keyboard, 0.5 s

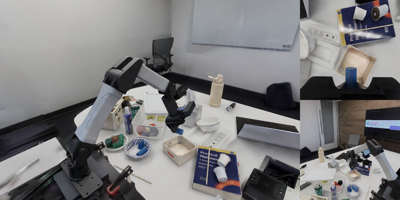R 109 519 698, 40 91 -11, -49 10 -87, 26. Camera 663, -2 44 90, 100 4 0

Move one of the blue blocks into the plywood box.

> d16 f23 s2 x11
